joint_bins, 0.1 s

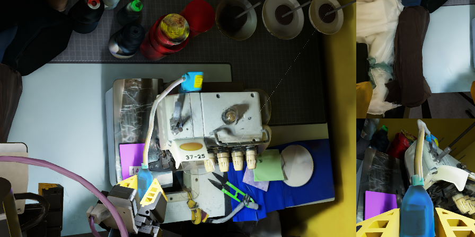R joints 57 79 44 -24 75 17, 278 -25 184, 88 -41 -23, -19 -75 63, 27. L joints 13 77 97 -82 6 10, 278 205 301, 46 0 -89, 2 -100 1, 93. Camera 306 215 951, 10 -36 -93, -2 -93 36

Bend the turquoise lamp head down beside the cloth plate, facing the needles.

128 128 124 140 129 120 46 128 128 128 128 128 128 255
